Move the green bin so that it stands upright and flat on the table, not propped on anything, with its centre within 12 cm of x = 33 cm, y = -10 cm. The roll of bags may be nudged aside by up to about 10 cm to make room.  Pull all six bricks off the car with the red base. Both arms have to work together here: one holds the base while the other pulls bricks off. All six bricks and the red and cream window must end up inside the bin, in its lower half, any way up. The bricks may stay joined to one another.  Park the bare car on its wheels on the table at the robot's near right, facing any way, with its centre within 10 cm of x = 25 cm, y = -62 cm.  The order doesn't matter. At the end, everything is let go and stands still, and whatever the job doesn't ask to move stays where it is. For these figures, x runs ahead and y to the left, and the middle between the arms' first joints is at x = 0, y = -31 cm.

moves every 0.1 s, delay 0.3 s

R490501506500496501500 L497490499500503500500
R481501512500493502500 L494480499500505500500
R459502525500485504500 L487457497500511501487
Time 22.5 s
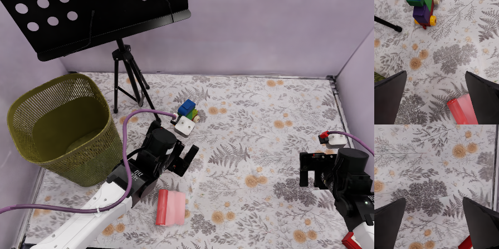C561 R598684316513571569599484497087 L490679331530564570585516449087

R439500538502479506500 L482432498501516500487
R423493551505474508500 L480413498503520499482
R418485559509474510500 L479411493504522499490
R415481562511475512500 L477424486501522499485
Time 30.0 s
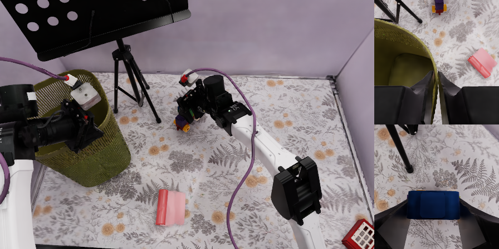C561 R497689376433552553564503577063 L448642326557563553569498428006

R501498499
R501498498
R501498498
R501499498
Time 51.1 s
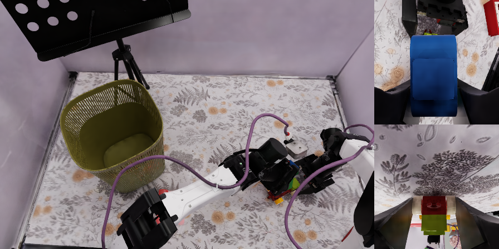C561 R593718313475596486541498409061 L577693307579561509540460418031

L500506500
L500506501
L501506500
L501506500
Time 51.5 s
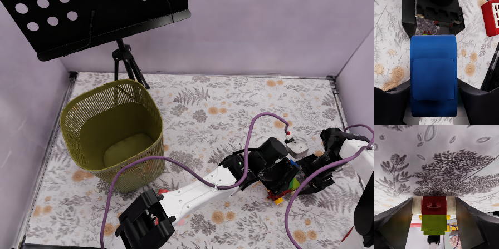C561 R593718313475596486541498409061 L577691307579560509540461417031

L501506500
L500505501
L500505500
L497494501500499500490
L493483502501499499490
L480463506503497498490
L468443508506495498490
L452423512508493497490
L442407518511491496490
L434409519512490497490
L429422518511489500490
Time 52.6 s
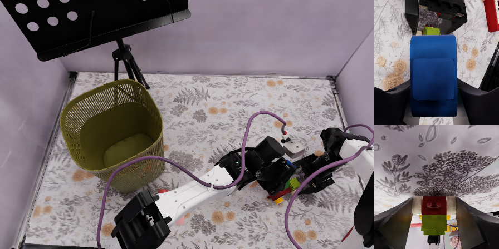C561 R593718313475596487541498409061 L572688307577562510542462418031

L427438516510488503490
L426448515508487505490
L425451515508486506490
L423449515509486505490
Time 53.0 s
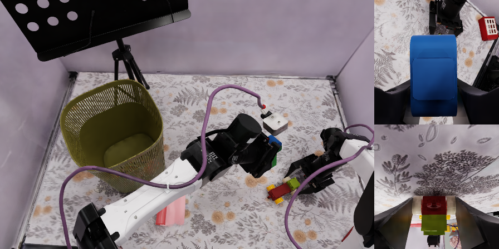C561 R593718313475596487541498409061 L554660314579555526548469418031

L423444516510485504490
L424437516512485503490
L426437515512484502490
L427443512511485503490
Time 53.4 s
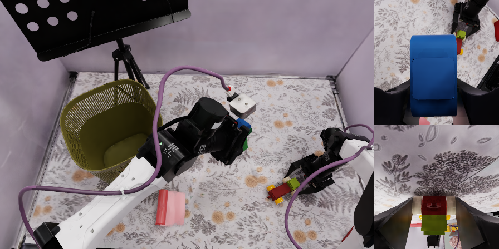C561 R593718313475596487541498409061 L532647320572557539560476424031

L428456511509484504490
L428464510507484506490
L427477510505484508490
L427484509503484509490
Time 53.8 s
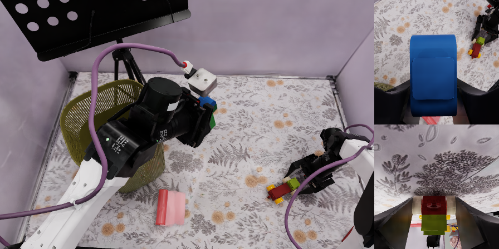C561 R593718313475596487541498409061 L510631327564553556572485432031

L428497507500484510490
L431506505497485511490
L438520503493487511490
L443533502489488511490
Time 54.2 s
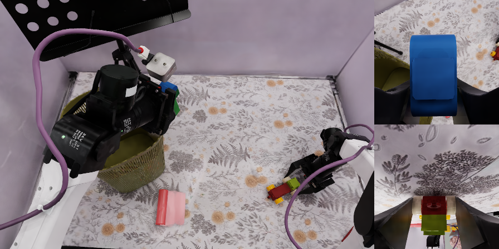C561 R593718313475596487541498409061 L489628333549556567584492446031

L450548499484490511490
L456557498480491511490
L463562496479493510490
L468566496478495509490
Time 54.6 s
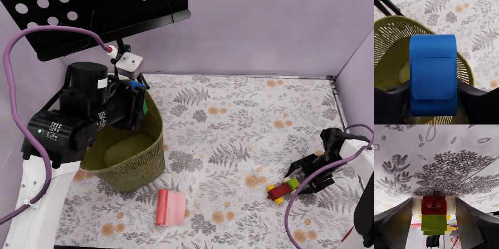C561 R593718313475596487541498409061 L469635336533566568591497459031

L473573493477497508490
L476575491477498508490
L481573488478499507490
L485570488480500506490
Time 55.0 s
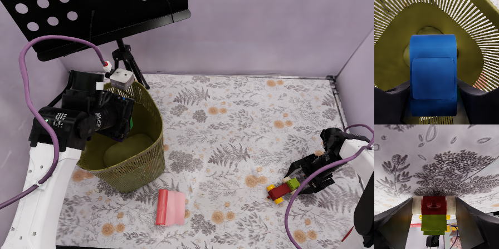C561 R593718313475596487541498409061 L458653335522581554594497467031

L489564490483500504490
L493560492484500503490
L497553494485498501490
L501548495486497499490
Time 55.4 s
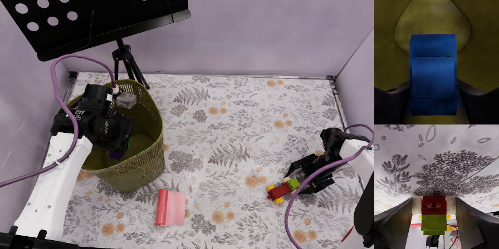C561 R593718313475596487541498409061 L452676329516593532595495469031

L504544494485495498490
L508540492484493497490
L512537493485491496490
L515536491485490495490
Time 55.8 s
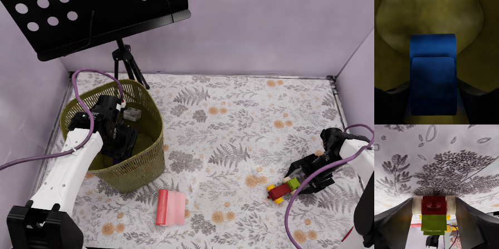C561 R593718313475596487541498409061 L451693326514598517595492470031

L514530491487490495490
L515525492489491495490
L512516493493493496490
L510509493495495497490
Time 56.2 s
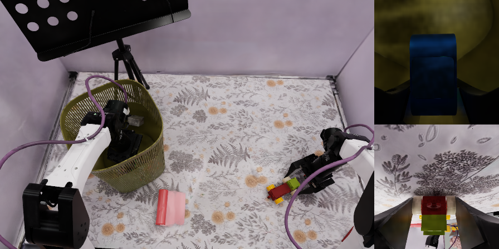C561 R593718313475596487541498409061 L453704325515599505596487477031

L508505493496496498490
L507503494496497499490
L506503493496497499524
L506503493495498499524
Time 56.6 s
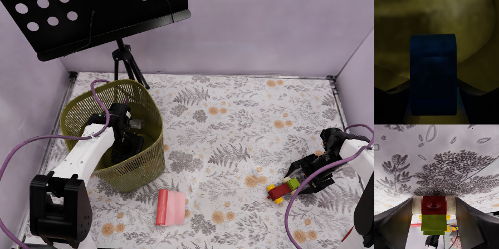C561 R593718313475596487541498409061 L454708325517599502597484482031

L505503493495498499523
L503503493496499499500
L501502495497499500500
L500500496
